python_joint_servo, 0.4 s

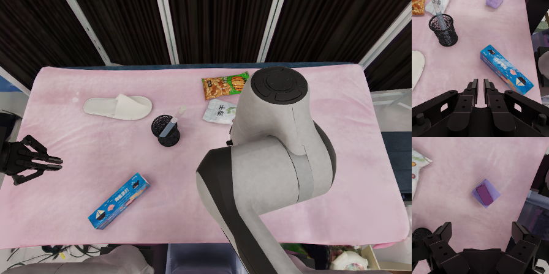R joints 16 -39 11 -157 11 117 46, 284 -88 271, -5 3 -100, -94 -33 3, 85. L joints 4 -25 45 -150 -13 109 88, 274 415 229, 8 -60 -80, -99 -12 -1, 10. Camera 125 -26 853, 36 5 -93, 5 -100 -3
right.servo_j([0.284, -0.677, 0.191, -2.743, 0.194, 2.036, 0.796])
right.gripper.move(0.085)
left.servo_j([0.068, -0.430, 0.791, -2.611, -0.226, 1.897, 1.534])
left.gripper.move(0.010)

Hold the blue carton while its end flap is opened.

right.servo_j([0.441, -0.457, 0.336, -2.654, 0.302, 2.190, 0.810])
left.servo_j([-0.018, -0.182, 0.994, -2.468, -0.376, 1.753, 1.758])
